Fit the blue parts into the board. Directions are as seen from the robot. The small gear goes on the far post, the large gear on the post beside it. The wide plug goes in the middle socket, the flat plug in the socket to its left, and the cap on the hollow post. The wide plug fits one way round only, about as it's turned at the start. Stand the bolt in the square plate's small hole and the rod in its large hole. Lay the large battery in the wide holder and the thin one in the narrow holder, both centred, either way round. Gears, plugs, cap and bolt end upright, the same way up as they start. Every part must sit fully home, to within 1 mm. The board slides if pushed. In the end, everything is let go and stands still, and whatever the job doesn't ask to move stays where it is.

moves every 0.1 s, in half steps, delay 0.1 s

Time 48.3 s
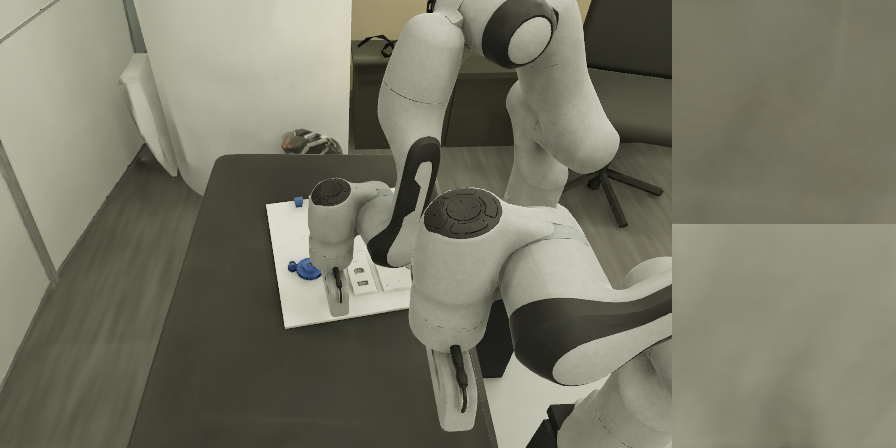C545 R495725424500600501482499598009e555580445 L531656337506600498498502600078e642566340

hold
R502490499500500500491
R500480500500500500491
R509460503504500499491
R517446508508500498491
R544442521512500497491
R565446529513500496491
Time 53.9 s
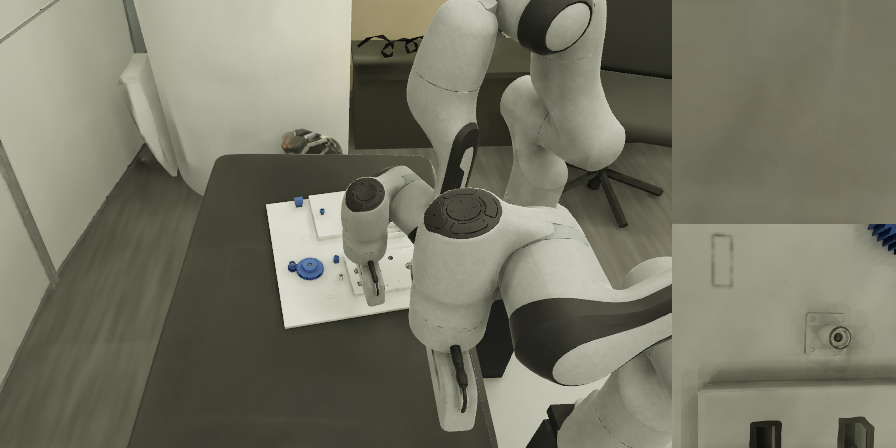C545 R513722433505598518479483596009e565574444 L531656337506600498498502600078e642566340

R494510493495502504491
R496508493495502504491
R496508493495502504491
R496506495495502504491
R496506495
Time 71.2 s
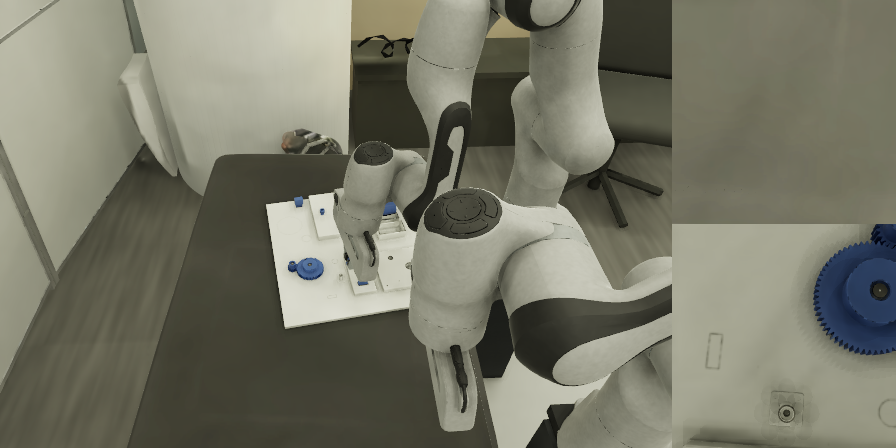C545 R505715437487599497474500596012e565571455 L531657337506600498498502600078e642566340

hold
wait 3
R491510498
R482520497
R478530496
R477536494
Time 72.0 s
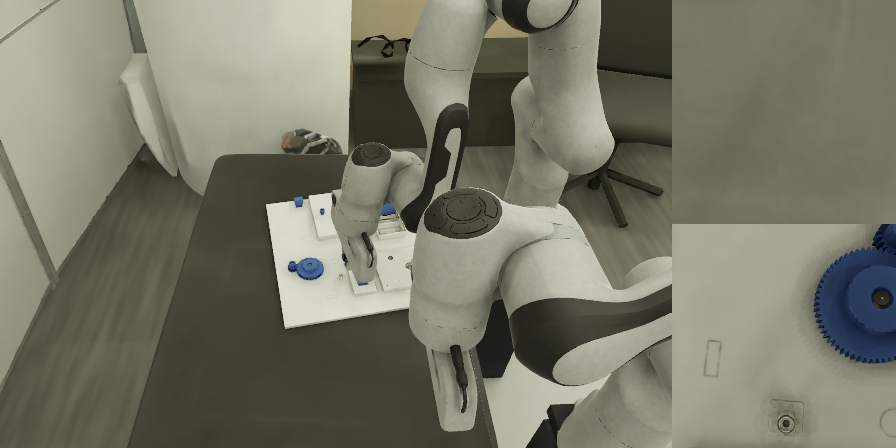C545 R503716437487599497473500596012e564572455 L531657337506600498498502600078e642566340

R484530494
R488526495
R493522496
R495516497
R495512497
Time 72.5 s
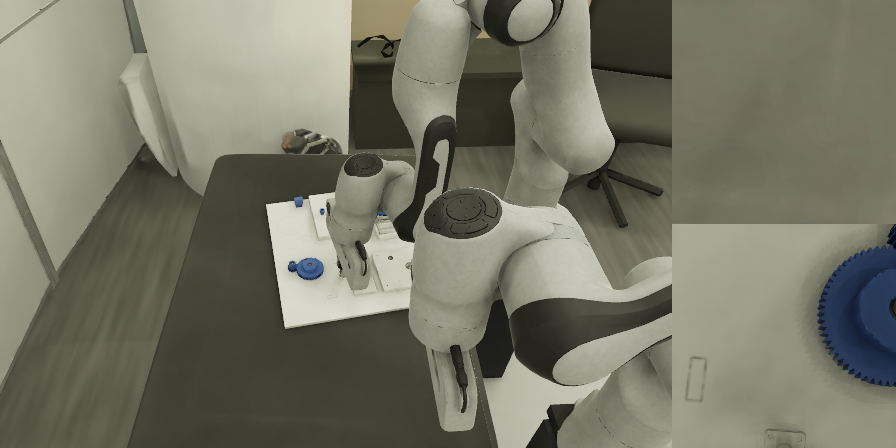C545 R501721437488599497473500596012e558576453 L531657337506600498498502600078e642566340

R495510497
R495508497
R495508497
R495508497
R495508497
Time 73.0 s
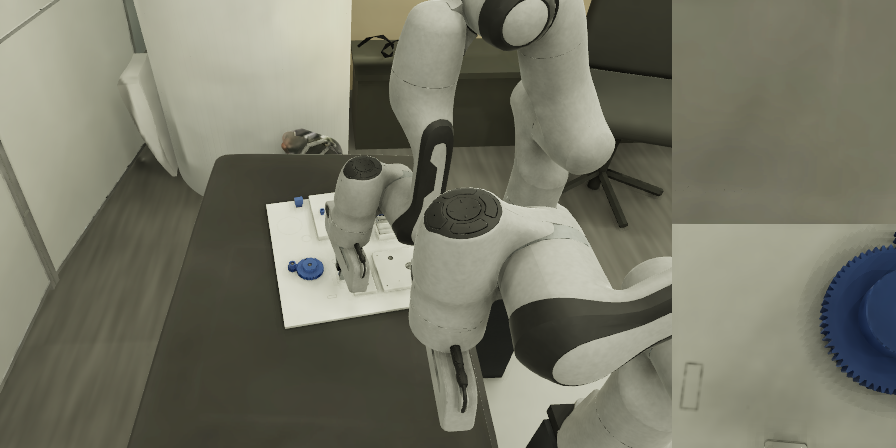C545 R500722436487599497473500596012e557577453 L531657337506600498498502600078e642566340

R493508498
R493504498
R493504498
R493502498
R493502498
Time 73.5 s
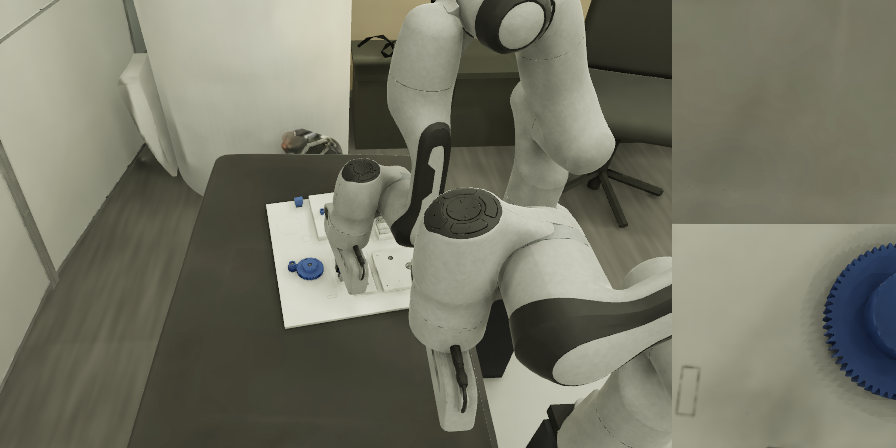C545 R500724436488599497473500596012e556578452 L531657337506600498498502600078e642566340

R493502498
R493502498
R493502498
R493502498
R493502498
R493502498
R493502498
R493502498
R496502499501502496490
R498504501502502491490
R500504500504502486490
R502506501505502482490
R504508501505502482490
R505508503505504480490
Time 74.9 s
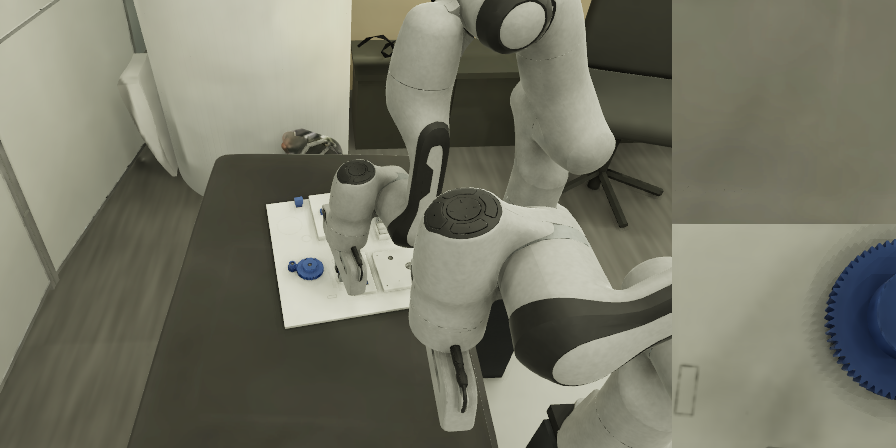C545 R500724436492600499472499596012e556578452 L531657337506600498498502600078e642566340

R505508503502504485490
R505508503501504489490
R505508503500504492490
R505508503498504492490
R505508503498504492490
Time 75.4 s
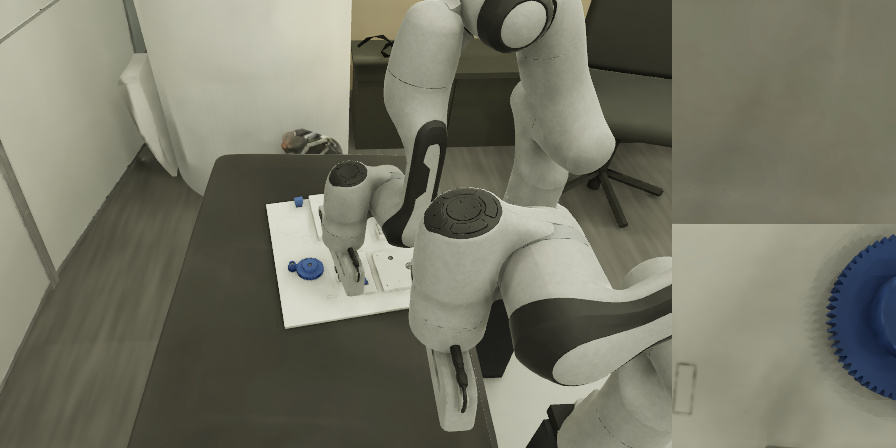C545 R500724436496600501472498596012e556578452 L531657337506600498498502600078e642566340

R505508503498504494490
R505508503500504494490
R505508503500504494490
R505508503500504494490
R502504501500504494514
R502500501500504494513
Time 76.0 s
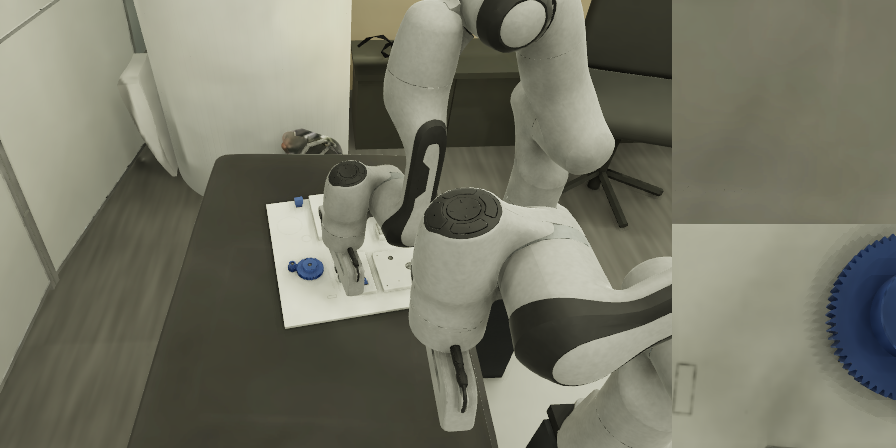C545 R500724436496600500472499596012e556578453 L531657337506600498498502600078e642566340

R502486501500504494512
R504472501500504494500
R503446512500504494500
R503422524498502494500
R498416551498502494500
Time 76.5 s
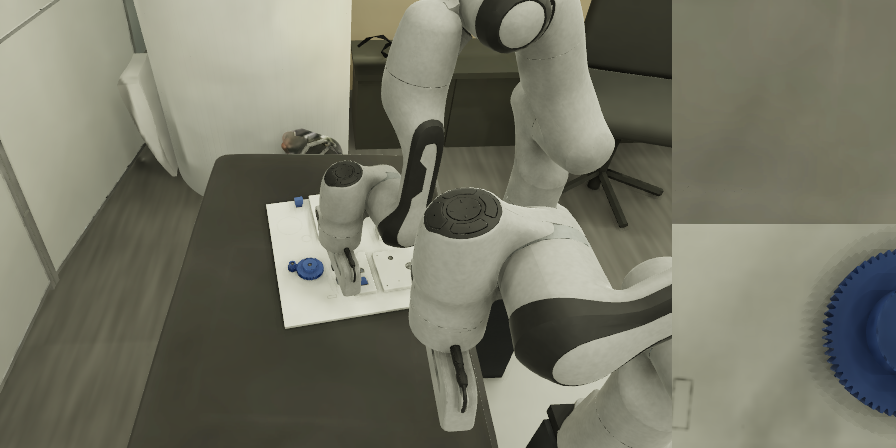C545 R498723436497600501473498596024e556578453 L531657337506600498498502600078e642566340

R493420575
R494430592
R503450568
R505462565498502494500
R503468566498502494500
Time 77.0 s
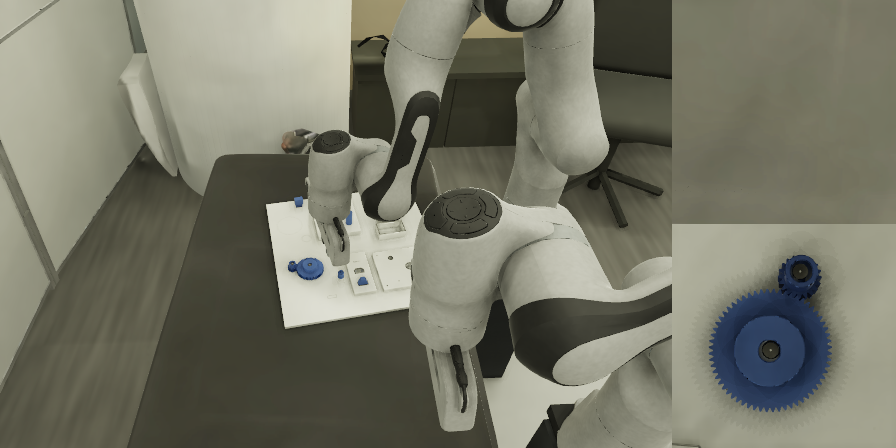C545 R493714449497600501473498596024e561573460 L531657337506600498498502600078e642566340

R495470576498502494500
R497470568498502494500
R494470573496502495500
R491474576496502495500
R489476584496502495500
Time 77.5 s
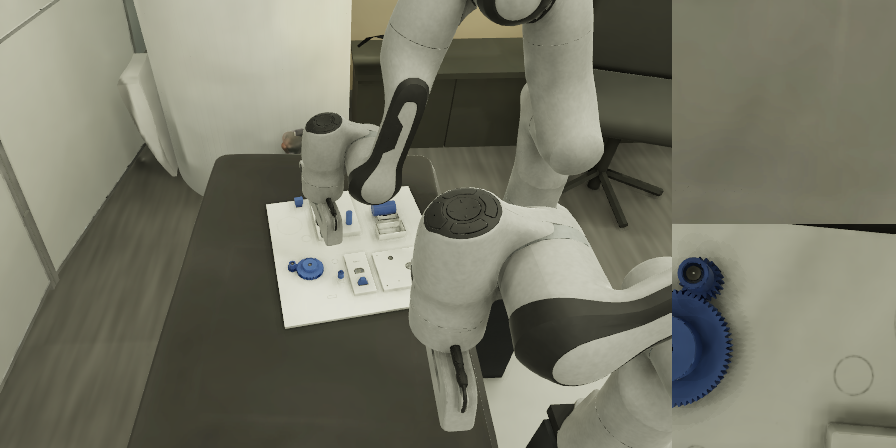C545 R489713461497600502473498596024e562573464 L531657337506600498498502600078e642566340

R493478569498502494500
R492484571498502494500
R488488572496502495500
R484492580496502493500
R488496566496502493500
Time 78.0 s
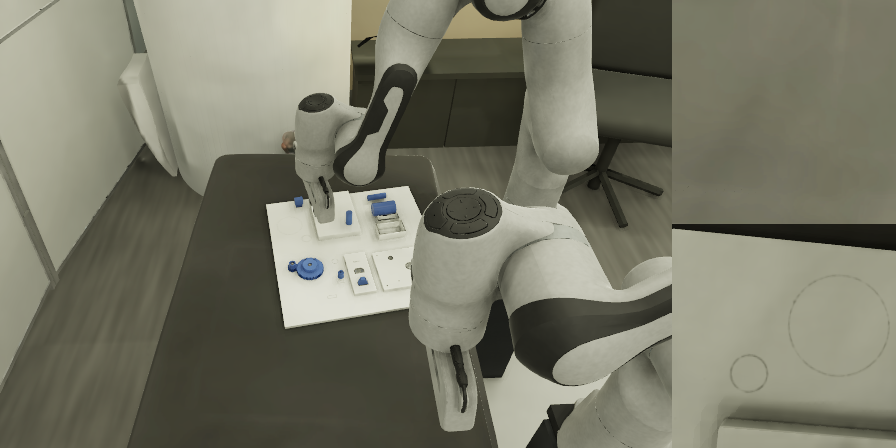C545 R485710477497600502472497596024e561573469 L531657337506600498498502600078e642566340

R488498566496502493500
R488500558494502495500
R488500551494502495500
R491498547494502495500
R496498535494502493500
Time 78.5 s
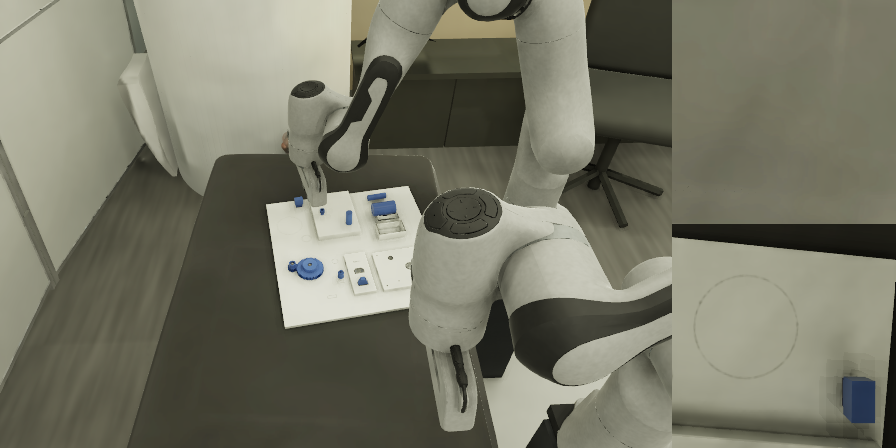C545 R481711490497600503472497596024e559575474 L531657337506600498498502600078e642566340

R498496528494502493500
R500496521494502495500
R501494518494502495500
R503494516494502495500
R505494515494502495500
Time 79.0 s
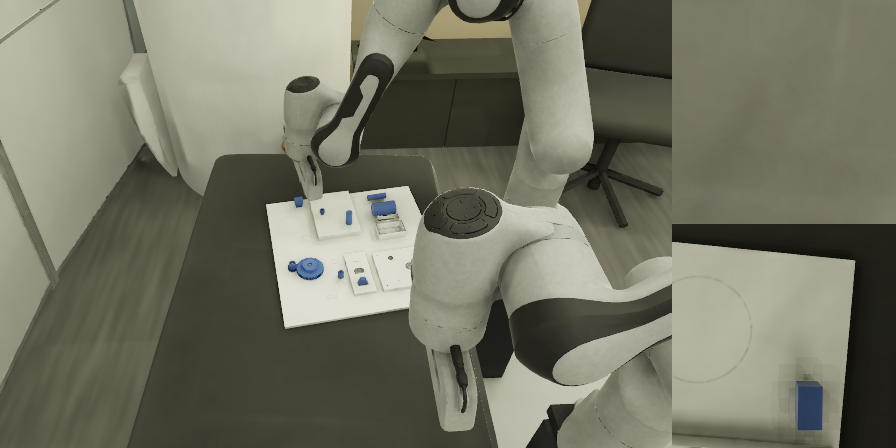C545 R479711495498600503472497596024e557577476 L531657337506600498498502600078e642566340

R505494515494502495500
R505494515494502495500
R505494511494502495500
R508492506494504495500
R509492502494504495500
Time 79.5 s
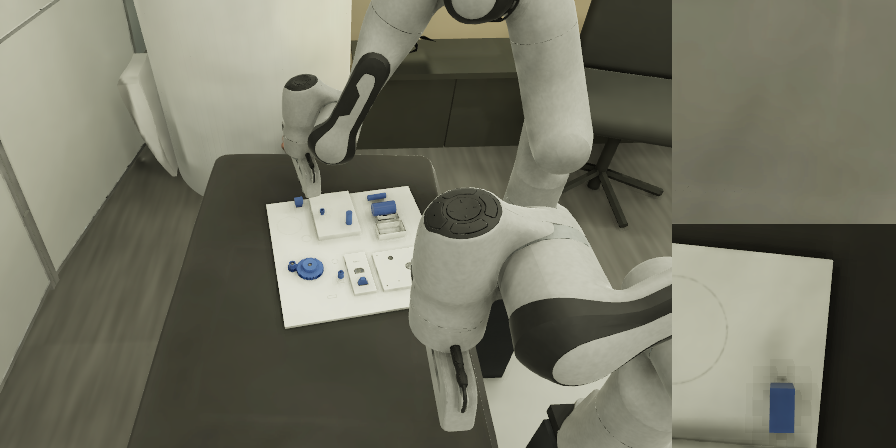C545 R478712498498600503472496596024e556578477 L531657337506600498498502600078e642566340

R510490497493502496500
R510490497493502496500
R510490497493502496500
R510490497494502495500
R507488496
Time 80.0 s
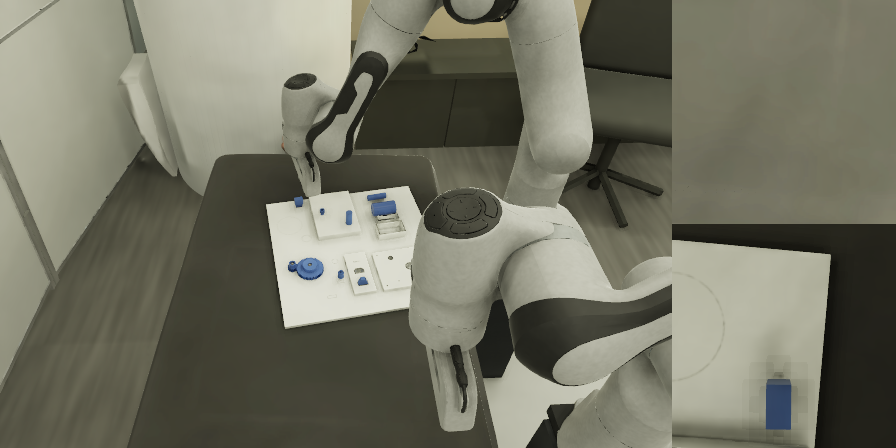C545 R478712499499600502473498596024e556578477 L531657337506600498498502600078e642566340

R505490494
R503490495
R503490497
R504492499
R506494500
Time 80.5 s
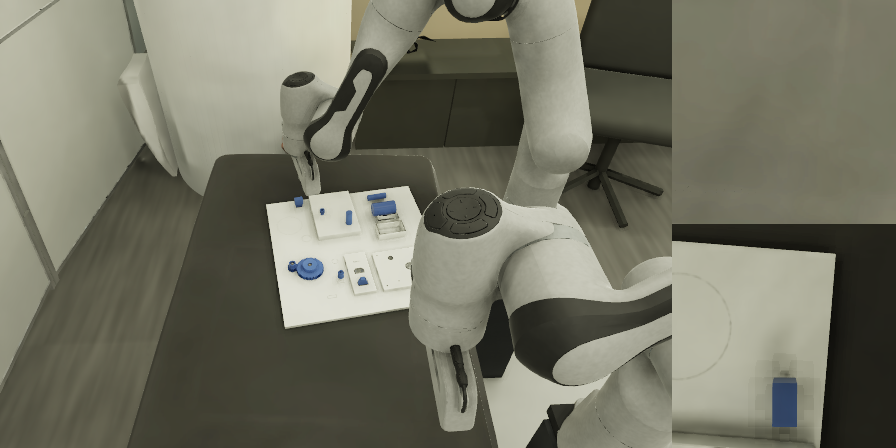C545 R478711498500600500473500596024e556578478 L531657337506600498498502600078e642566340

R506498500
R506500500
R506502500
R506502498
hold
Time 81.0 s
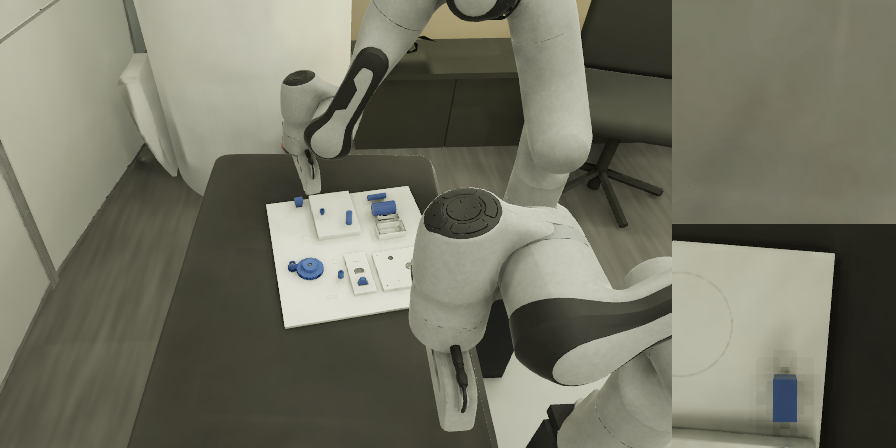C545 R478711498501600500473500596024e557577478 L531657337506600498498502600078e642566340

hold
hold
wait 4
R489514499501500502507
R482528497501500502507
R476544495501500502505
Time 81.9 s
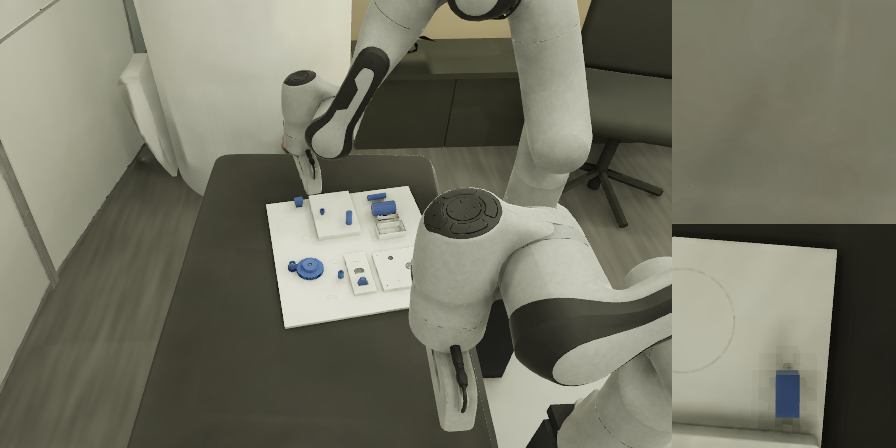C545 R479711498501600500473500596025e557577478 L531657337506600498498502600078e642566340

R471556492
R471558492
R467558495
R465554496
R468548497
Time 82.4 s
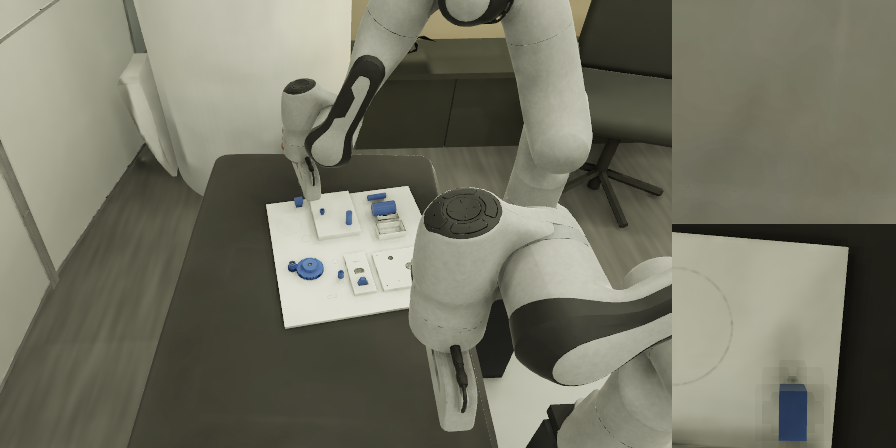C545 R478716497500600500473500596029e554580478 L531657337506600498498502600078e642566340

R470544496
R472540496
R474540497
R474538497
R476536497
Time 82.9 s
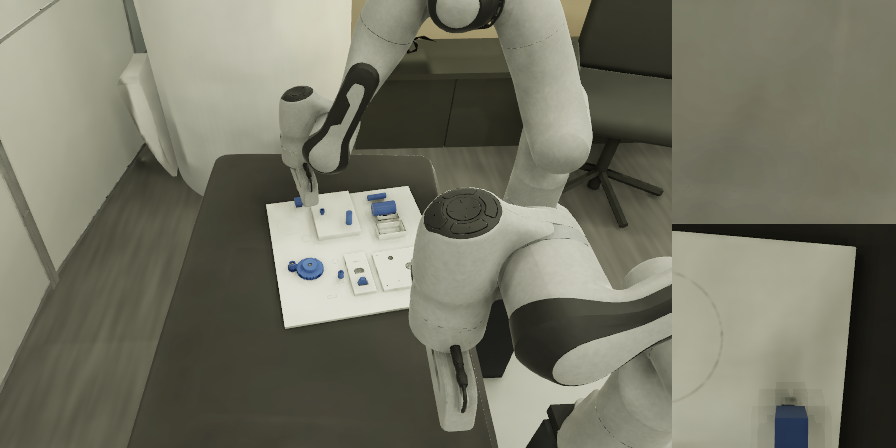C545 R477720497500600500472500596029e551583479 L531657337506600498498502600078e642566340

R476534497
R476530497
R478526496
R479524498
R479522498
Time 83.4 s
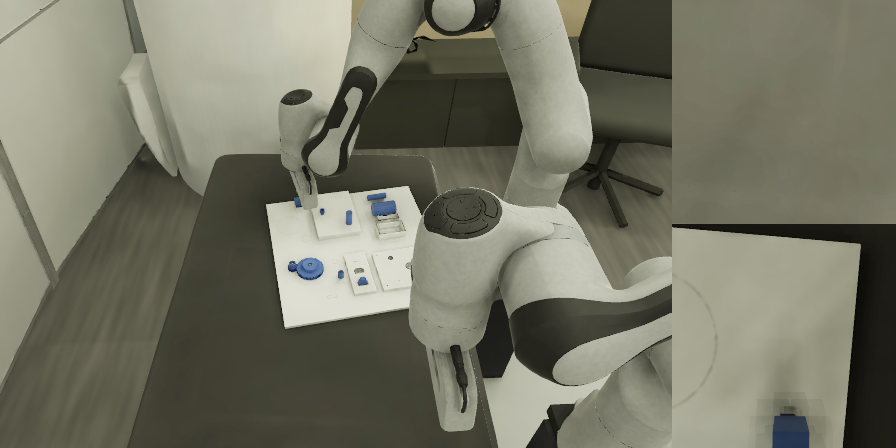C545 R476722497500600500472500596029e549585479 L531657337506600498498502600078e642566340

R479522498
R480522497
R487518498
R494510500
hold
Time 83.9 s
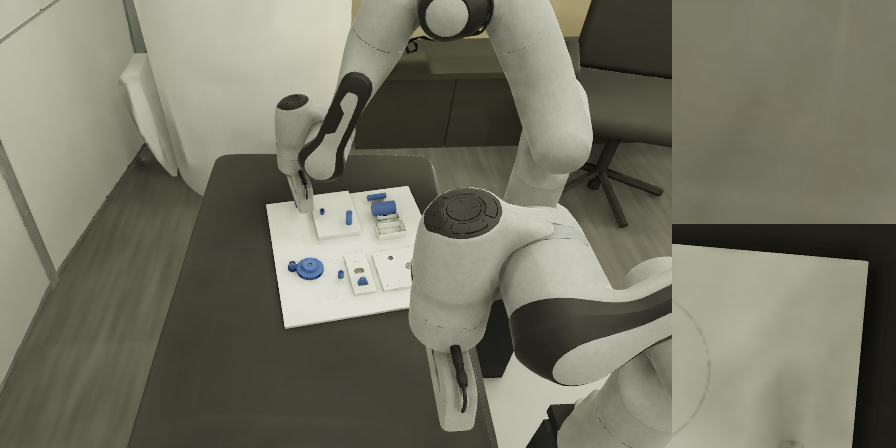C545 R474725496500600500473500596029e547587480 L531657337506600498498502600078e642566340

R501494504
R504492505
R505492503
R504492501
R504492499
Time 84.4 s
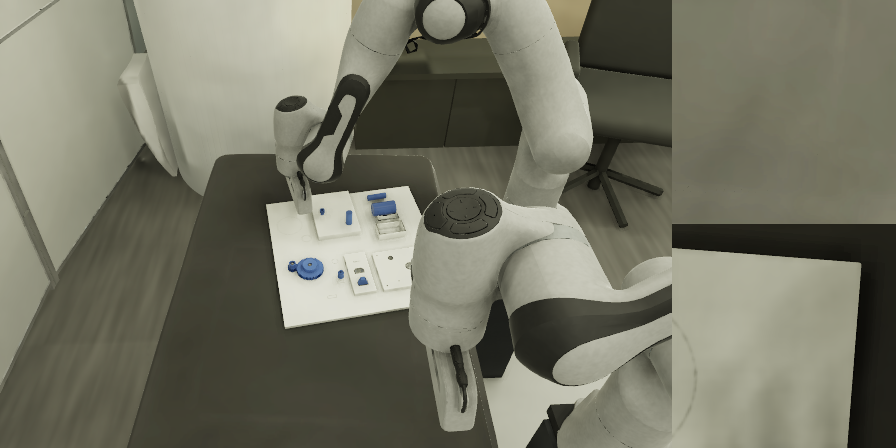C545 R473725497500600500474500596029e546588480 L531657337506600498498502600078e642566340

R503492497
R504492499
R504494499
R506494498
R506496500
R508498500
R508500500
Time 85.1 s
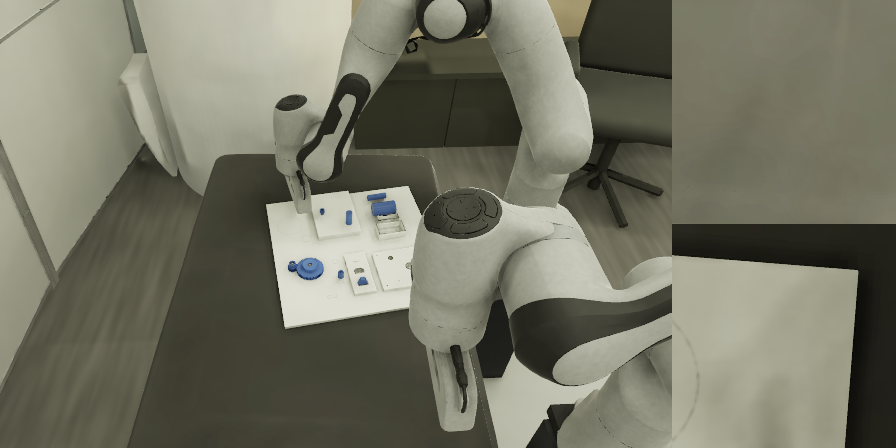C545 R473725497499600500473500596029e546587479 L531657337506600498498502600078e642566340

R506500498
R504500499
hold
hold
hold
R500500500500500500479
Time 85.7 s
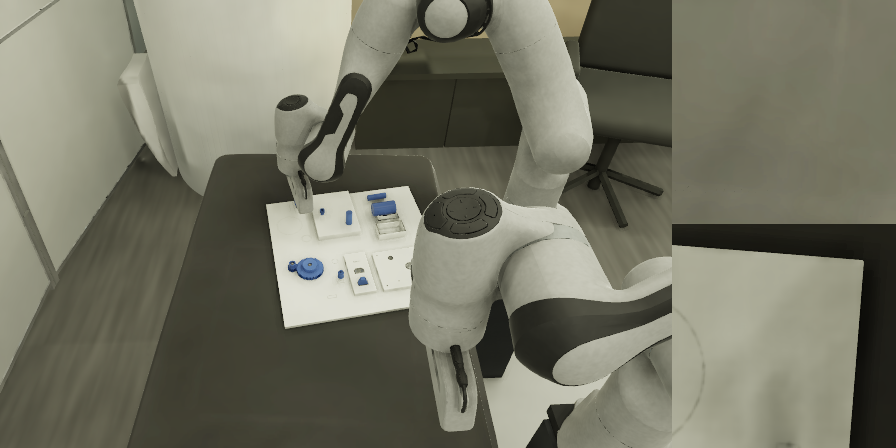C545 R474725497500600500473500596029e547587479 L531657337506600498498502600078e642566340

R500500500500500500479
R500500500500500500490
hold
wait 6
R500486500500500500489
R500474500500500500489
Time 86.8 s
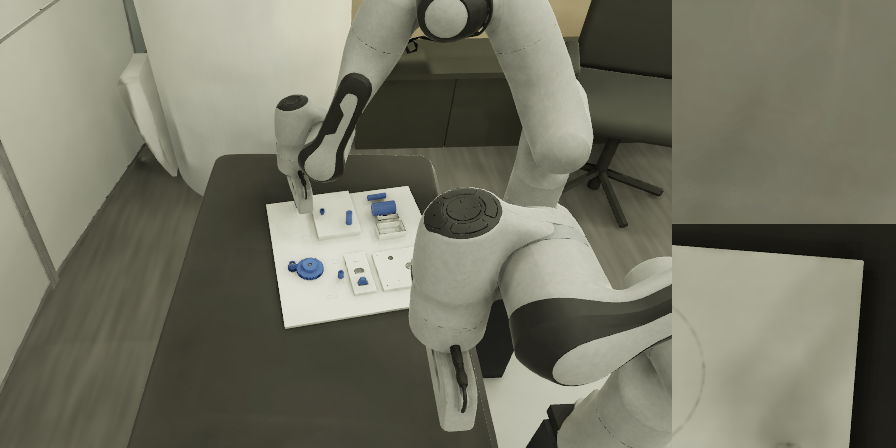C545 R474725497500600500473500596011e547586479 L531656337506600498498502600078e642566340

R511452486502502499489
R523436472504502499490
R541438448506502498490
R555446432508502498490
R565456423508502498490
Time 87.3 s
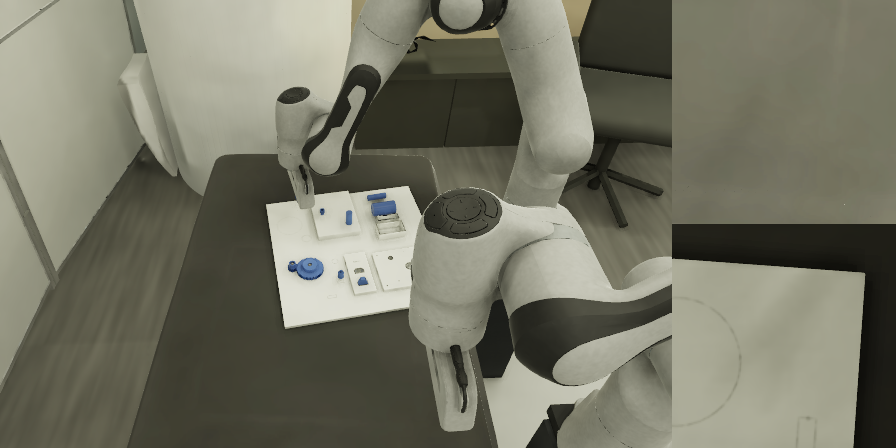C545 R475718494499600502474498597011e551582477 L531656337506600498498502600078e642566340

R550472444
R549480446
R549486448504502501490
R553490439506504500490
R543492448504502501490
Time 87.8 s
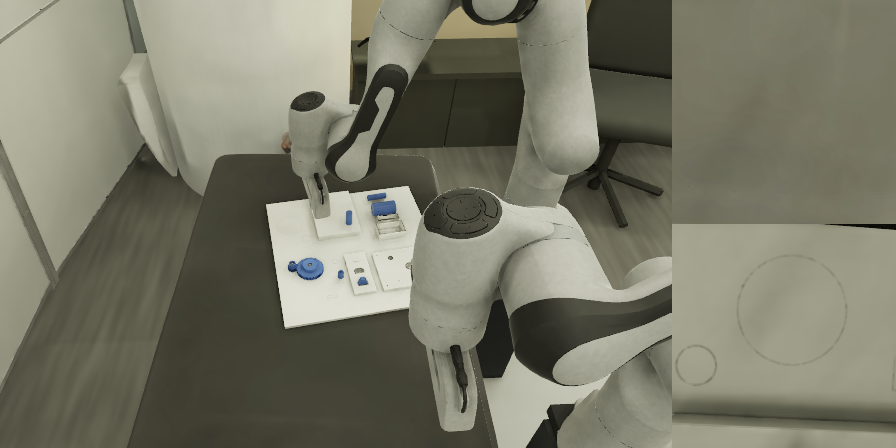C545 R486712481502600505476495597011e559575469 L531656337506600498498502600078e642566340

R545492439505502503490
R546492436506502505490
R551494433506502505490
R542494444
R543496441503502503490
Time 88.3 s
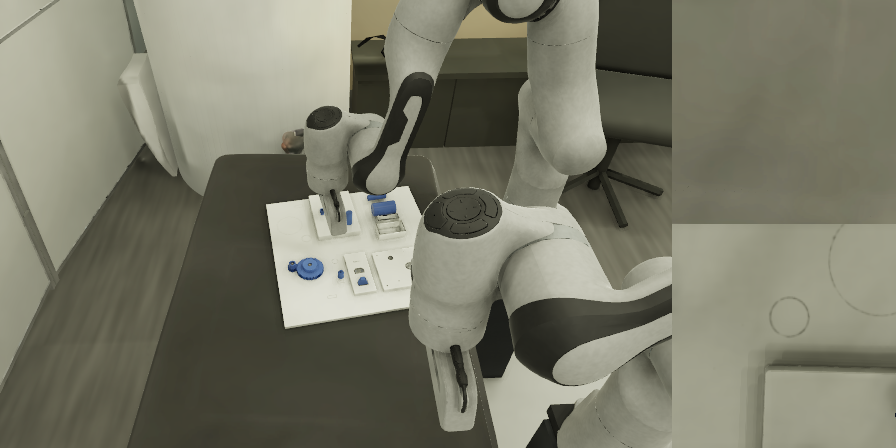C545 R495712468504599509477492597011e564571464 L531656337506600498498502600078e642566340

R543498440503502503490
R549502431506502505490
R539502443
R537504443503502503490
R533504451
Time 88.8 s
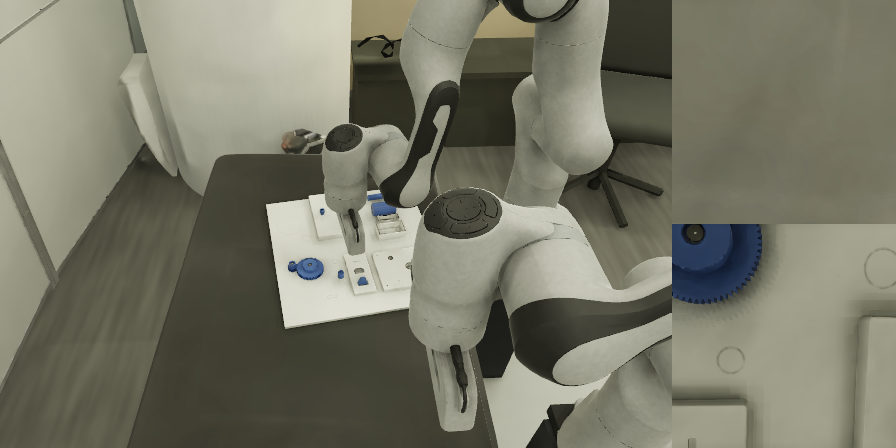C545 R505712456504599513478488597011e568569459 L531656337506600498498502600078e642566340

R528504454501502504490
R526504459
R516502468501500504490
R511502474
R506502479501502504490
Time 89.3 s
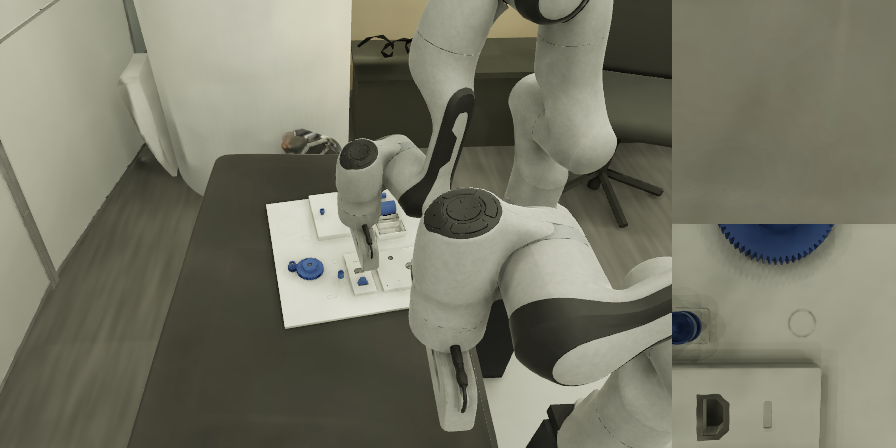C545 R511714448505599515479486597011e570569456 L531656337506600498498502600078e642566340

R505502482
R505502482
R505504482
R505504482501500504490
R503504482
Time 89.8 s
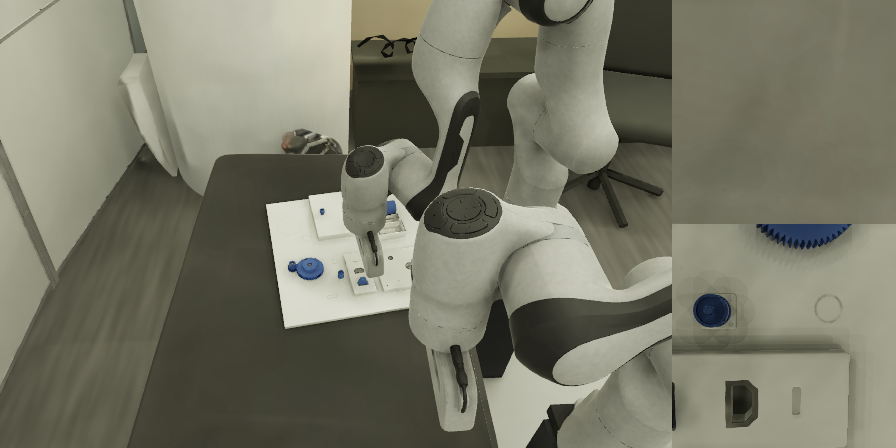C545 R514715445505599516480485597011e570569455 L531656337506600498498502600078e642566340

R500504487
R497502490
R493502496
R491500498
R491500498
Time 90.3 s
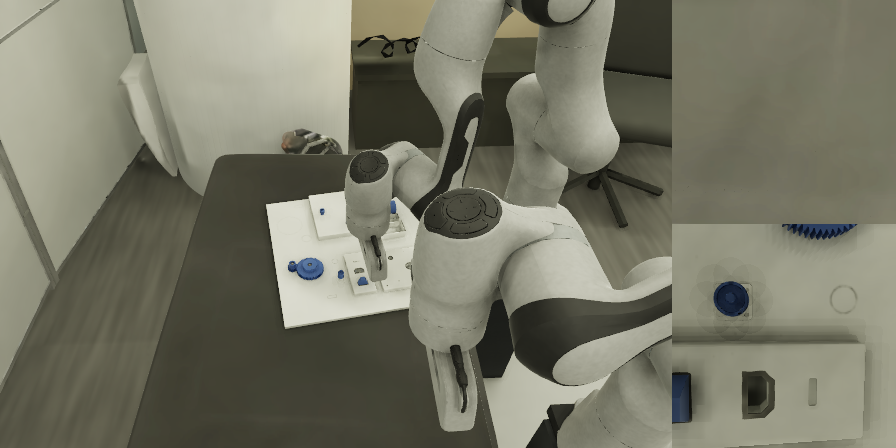C545 R515715444505598517480484597011e571569454 L531656337506600498498502600078e642566340

R491500497
R493502496
R495502497
R498502499
hold
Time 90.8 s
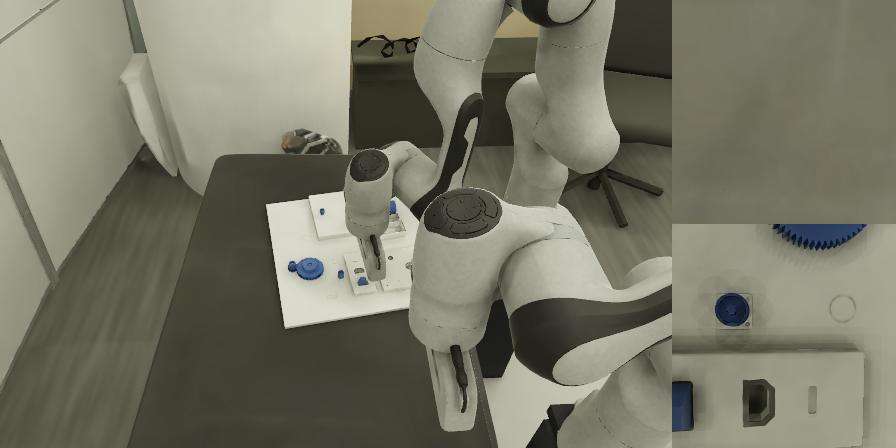C545 R514715443503599516481484597011e570569454 L531656337506600498498502600078e642566340

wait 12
R493514496
R486524494
R486522494
R481526493
R479526492
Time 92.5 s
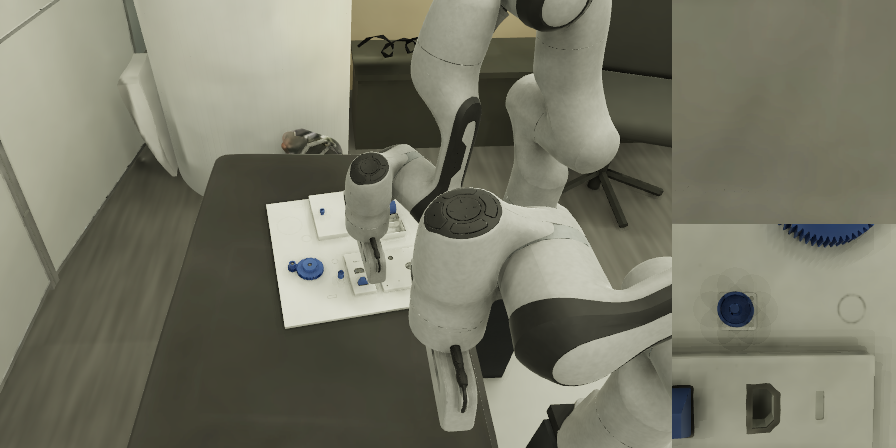C545 R514716443503599516480485597011e569570453 L531656337506600498498502600078e642566340

R479524492
R481522491
R483520491
R483516492
R486512494
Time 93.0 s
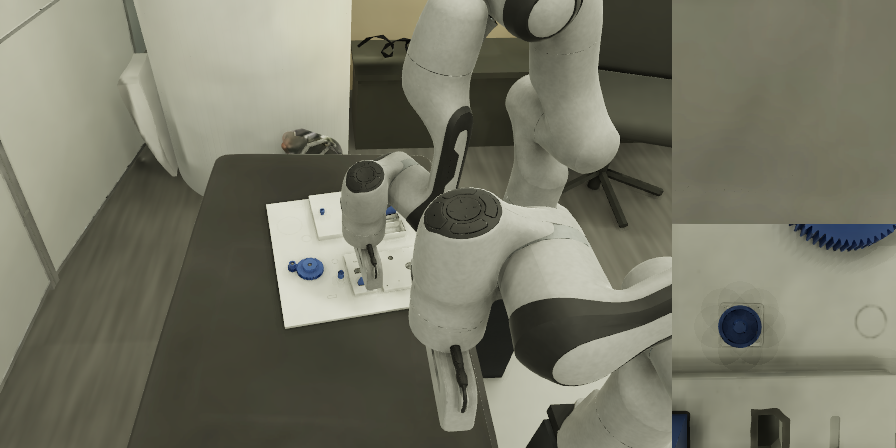C545 R512721442504599516480485597011e564573451 L531656337506600498498502600078e642566340

R486510494
R488508493
R488508495
R488508495
R488506495
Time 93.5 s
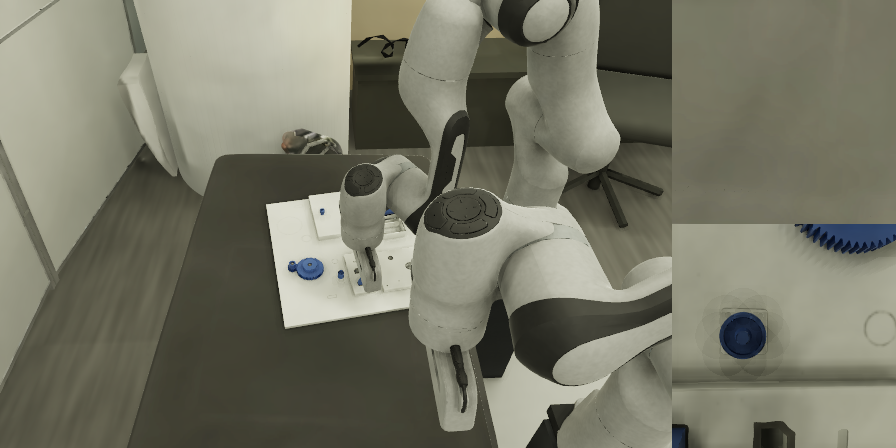C545 R512722442503599516479485597011e562574450 L531656337506600498498502600078e642566340

R490506495
R490506495
R490506495
R490506495
R491506497
R493506498
R498506499
R500506500
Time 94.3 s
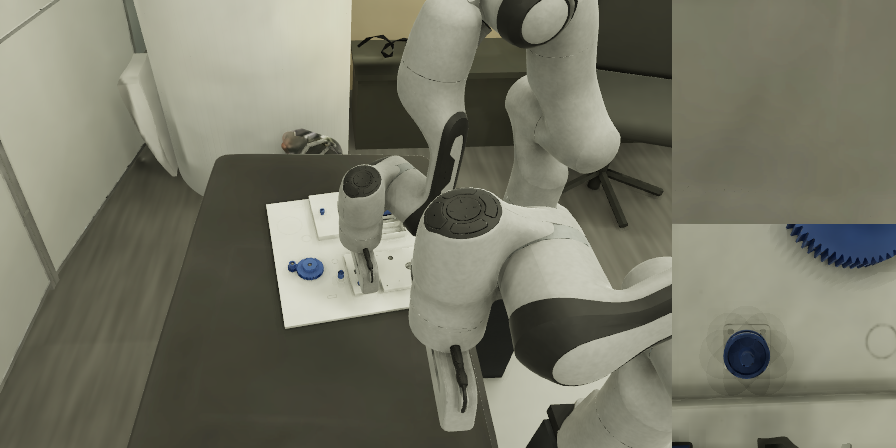C545 R510722441503599516480485597011e562574450 L531656337506600498498502600078e642566340

R500506500
R499508498
R498510494
R497510490
R497510488
R496510487
R496506487
R495502485
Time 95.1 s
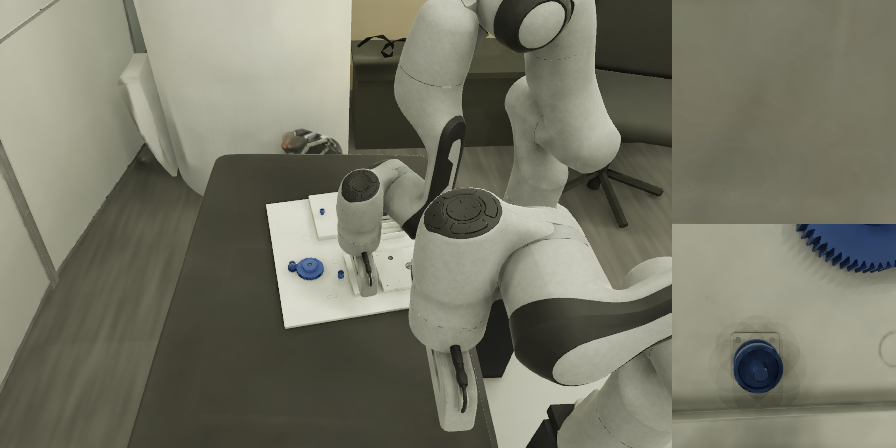C545 R510724441503599517480484597011e561575449 L531656337506600498498502600078e642566340

R494498481
R494496481
R494496481
R494496481
R494496481
R494496481
R494496481
R494496481
R494496481
R497498488494500502490
R497498497492500500490
R499500502490500501490
R499500502490500501490
R502500506486498502490
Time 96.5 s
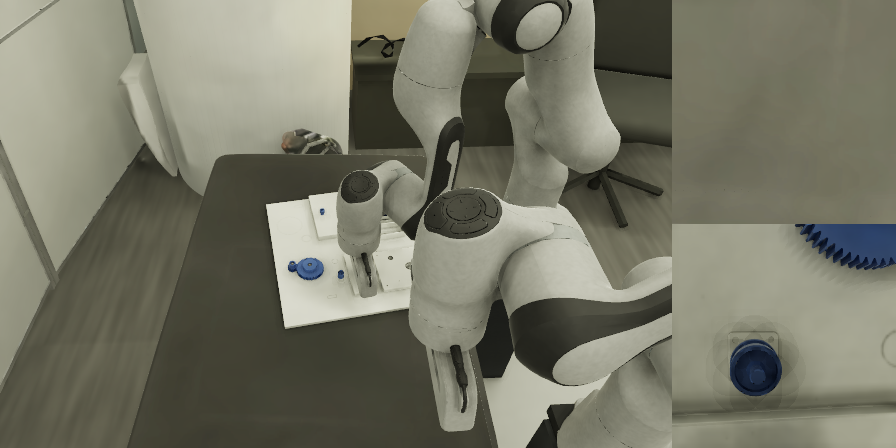C545 R510725441503599516481485597011e560576449 L531656337506600498498502600078e642566340

R505502511482498503490
R506504513480498504490
R506504515480500504490
R508506514480500502490
R509508516482500501490
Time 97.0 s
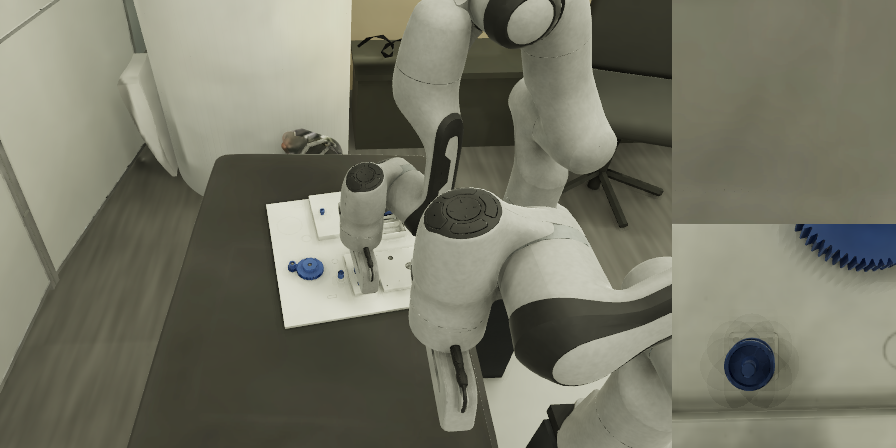C545 R510725441500600509481492598011e559576452 L531656337506600498498502600078e642566340

R508508514485500500490
R508506514491500498490
R508506514495500497490
R508506514
R508506514
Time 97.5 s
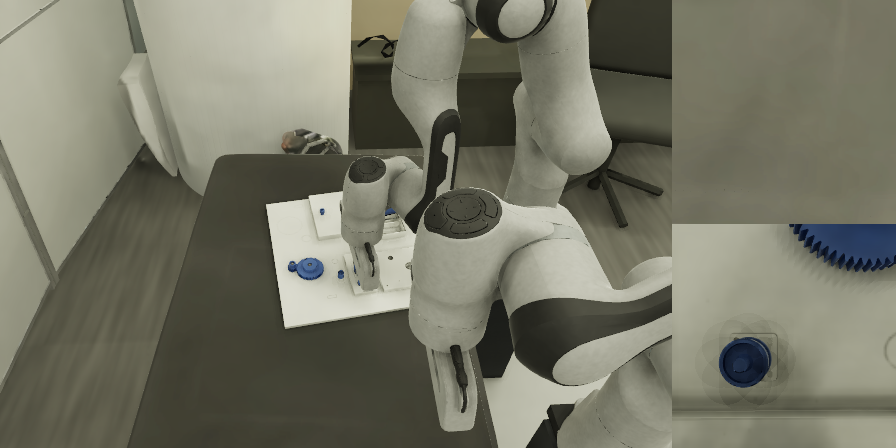C545 R510725441498600502481498598011e558576456 L531656337506600498498502600078e642566340

R508506514
R508506514
R508506514
R505504509497498497514
R501502504497498497512
R501490504497498497512
R499474504
R495448512498500499500
R494422521498502499500
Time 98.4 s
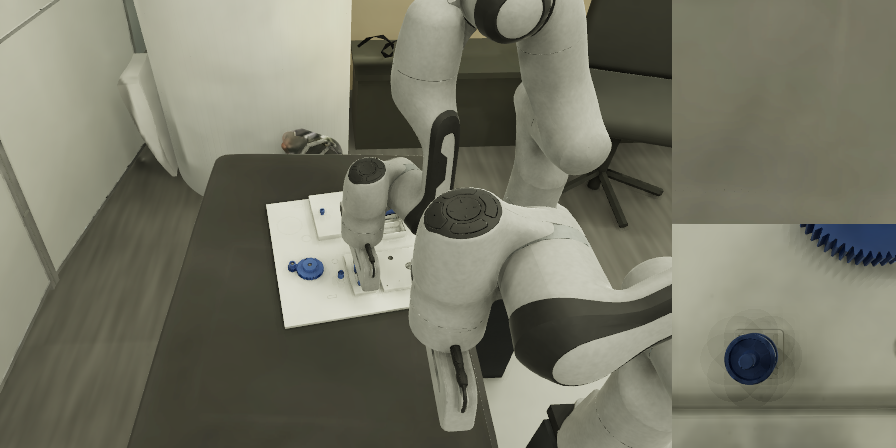C545 R510725440499600501481499598024e558576457 L531656337506600498498502600078e642566340

R487412548499506498500
R484406572501506498500
R487416583501506498500
R488432593501506498500
R490446595501506498500
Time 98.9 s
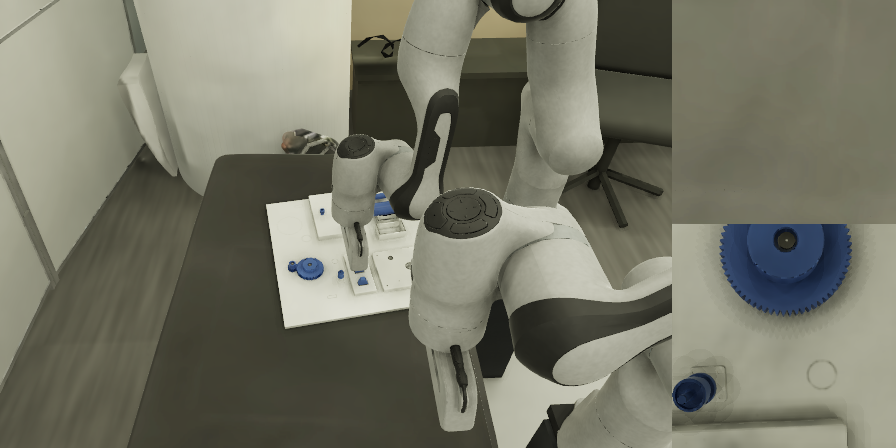C545 R505716448499600500486500599024e564571463 L531656337506600498498502600078e642566340

R489456597499506498500
R496464570
R490468574499504496500
R487470577499506496500
R482472589499508496500
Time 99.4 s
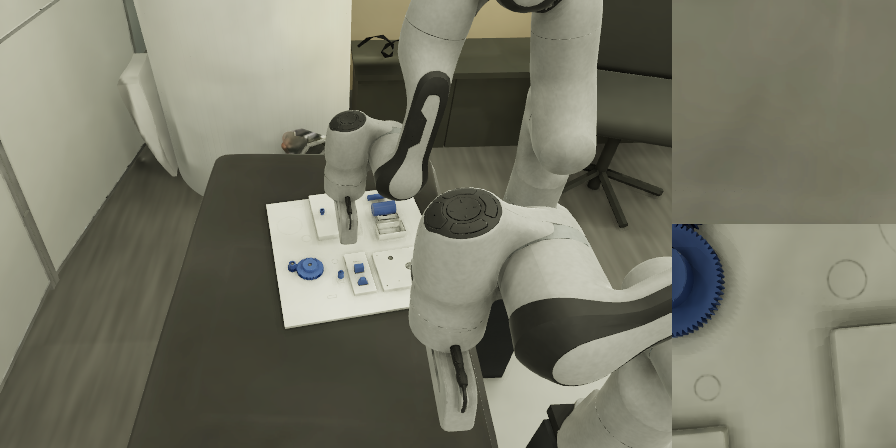C545 R501712463498600501491499600024e567570468 L531656337506600498498502600078e642566340

R487474570499504496500
R489480568499504496500
R490484557497504497500
R489488553497504497500
R490492551496504495500
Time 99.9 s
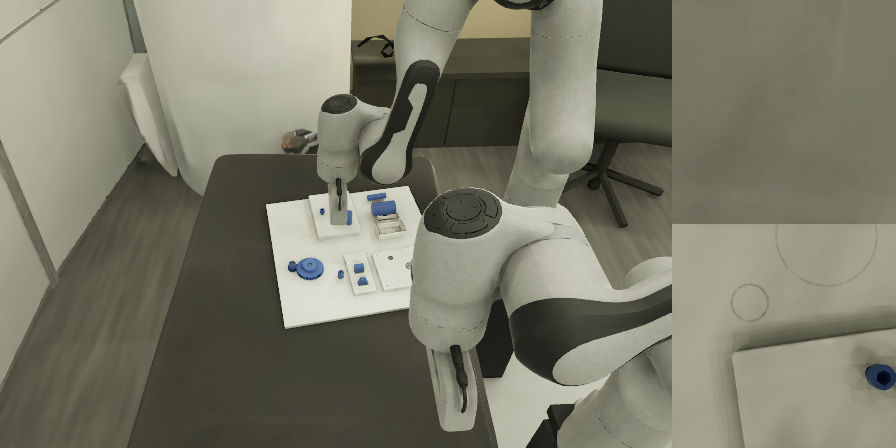C545 R497710475498600502496498600024e567570471 L531656337506600498498502600078e642566340

R493494540496502495500
R496496535496502495500
R496496528494500495500
R497496526494500495500
R499494525494500495500
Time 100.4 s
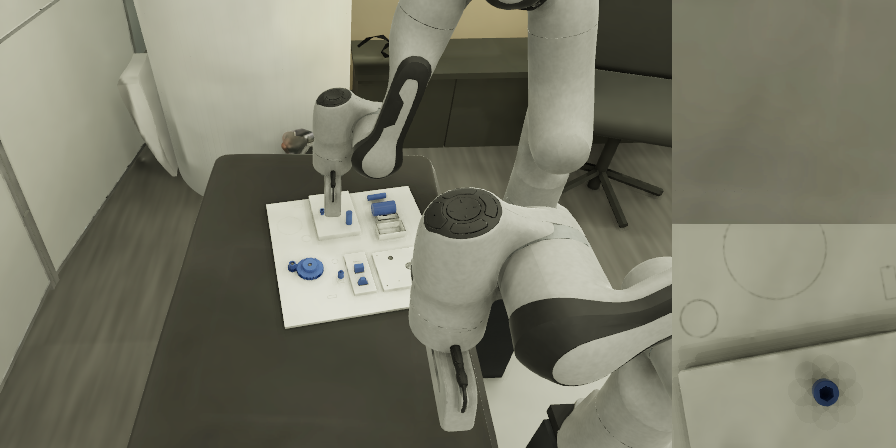C545 R495711481498600502499498600024e566571473 L531656337506600498498502600078e642566340

R499494525
R499494525495502497500
R500492523
R503492516
R503490512
